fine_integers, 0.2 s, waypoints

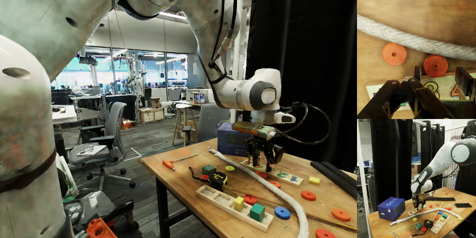R 651 -49 40, -1 -1 -100, 19 98 -1, 47. Camera 34 -300 355, 64 74 -21, 75 -66 -3
65125,-4882,4018,-2990,-31209,141,4738

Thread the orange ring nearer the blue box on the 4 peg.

65388,-4834,3387,-2585,-31319,30,4695
